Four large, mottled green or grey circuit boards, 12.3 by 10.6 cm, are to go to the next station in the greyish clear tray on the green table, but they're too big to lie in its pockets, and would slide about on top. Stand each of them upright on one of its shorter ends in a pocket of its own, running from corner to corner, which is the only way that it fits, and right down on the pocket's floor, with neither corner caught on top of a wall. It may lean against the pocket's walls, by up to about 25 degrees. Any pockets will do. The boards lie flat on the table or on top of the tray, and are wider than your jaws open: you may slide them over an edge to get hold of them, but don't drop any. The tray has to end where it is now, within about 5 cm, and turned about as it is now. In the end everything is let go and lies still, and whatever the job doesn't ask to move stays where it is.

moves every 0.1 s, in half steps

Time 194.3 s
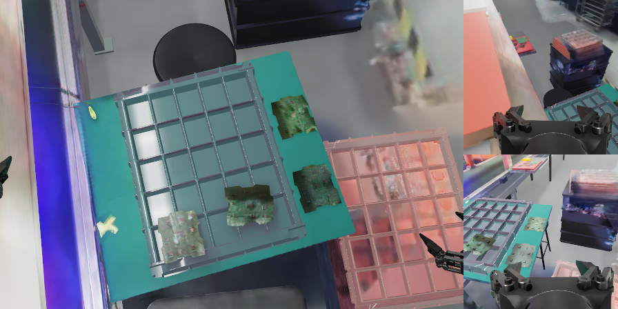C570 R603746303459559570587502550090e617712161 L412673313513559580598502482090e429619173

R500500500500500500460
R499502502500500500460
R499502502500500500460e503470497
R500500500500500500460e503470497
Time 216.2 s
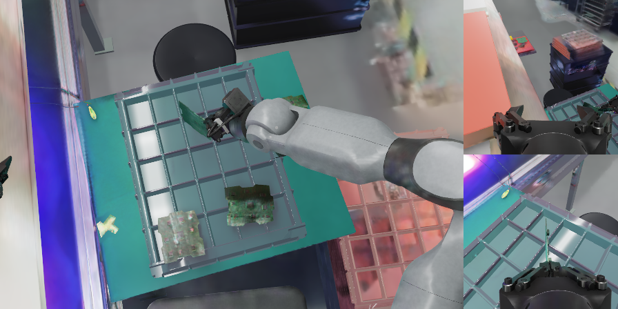C570 R484778372453580537561500579004e585668300 L412673313513559580598502482090e429619173

R499510502
R500510500
R501512498
R500512500
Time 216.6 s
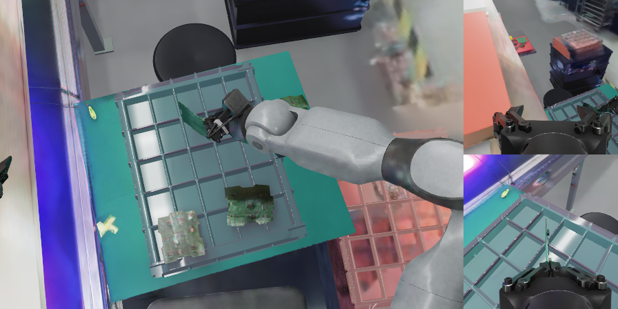C570 R484779372453580537561500579004e585668301 L412673313513559580598502482090e429619173

R502512501
R502510501
R500508500
R500508500
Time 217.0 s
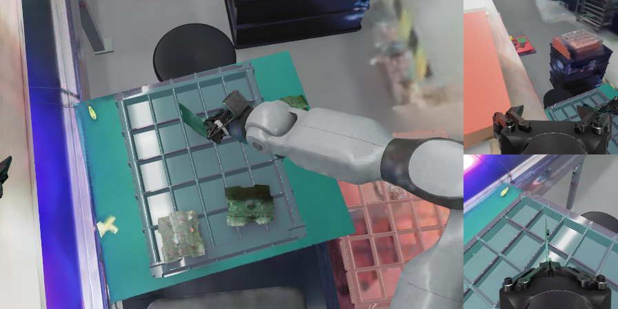C570 R484780372453580537561500579004e585669301 L412673313513559580598502482090e429619173

R500506500
R500504500
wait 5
R502500501498500499514
R503498499498500499514
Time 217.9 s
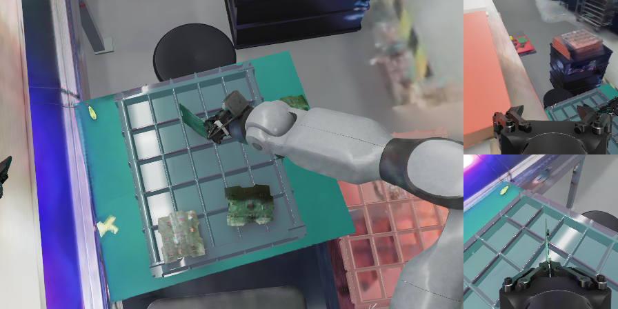C570 R484781372453580536561500579009e585669301 L412673313513559580598502482090e429619173

R506486494500500500516
R512476489500500500508
R526452479
R537432472
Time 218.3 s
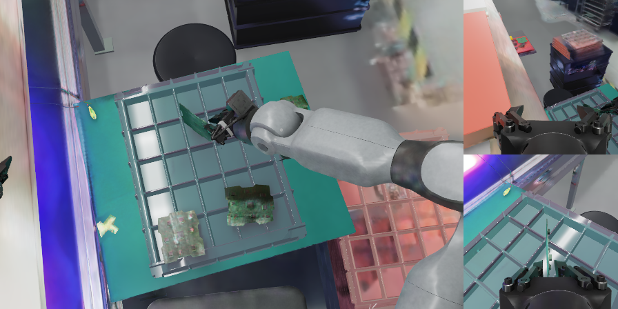C570 R487775369453581536561500579021e589665298 L412673313513559580598502482090e429619173

R560422497506488494479
R580422524513474485479
R592422541516472482488e525434451
R593420543518474483500e516434453
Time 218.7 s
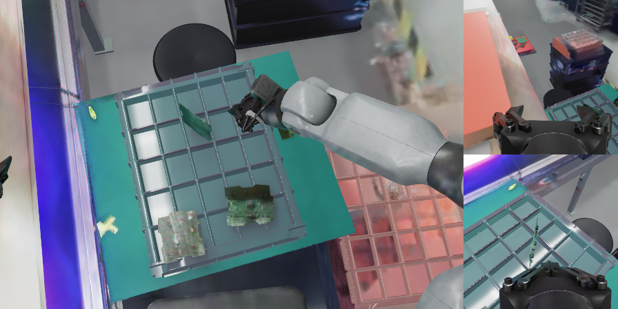C570 R502760371454582534544488589000e596655290 L412673313513559580598502482090e429619173

R560450528512486489500
R523480514
hold
hold
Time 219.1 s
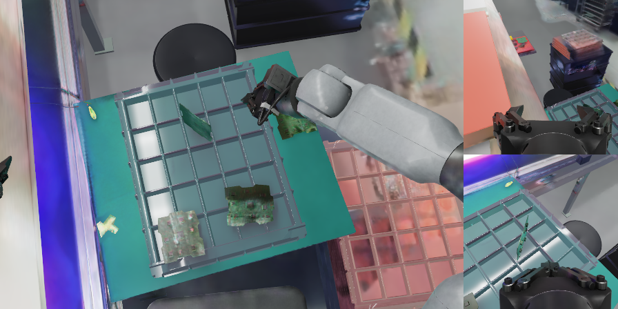C570 R507756374455582536541483590000e596651287 L412673313513559580598502482090e429619173

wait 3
R506508506501498498500e497502503
R520528523509494490500e489504509
R540554545521490482500e477508520
R554578554525482475500e464512526
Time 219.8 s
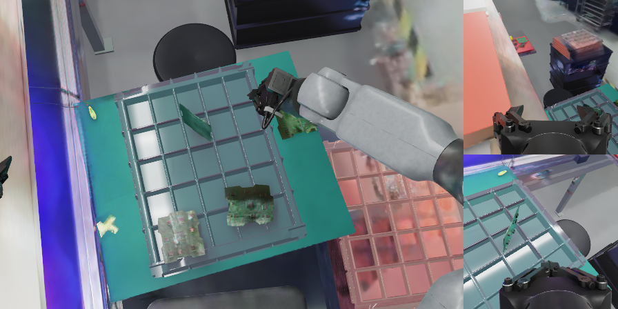C570 R512762381460581542533470590000e593652289 L412673313513559580598502482090e429619173

R560594554527472469500e455516534
R560602547528464465500e448522537
R555606531526456464500e446526537
R547606509520450465500e444528536
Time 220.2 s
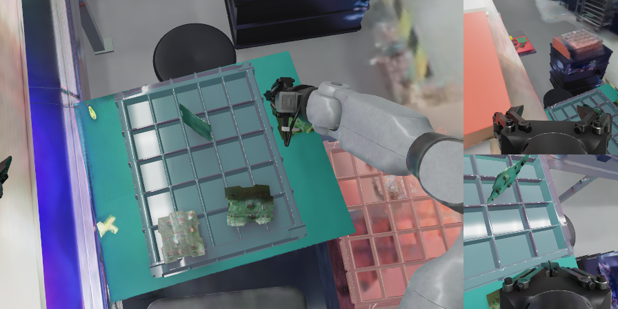C570 R523782389465580548496447585000e584656296 L412673313513559580598502482090e429619173

R541604490513450466500e445528532
R533596475507450471500e448528529
R528584465501456477500e455526523
R525564468497466482500e465520516
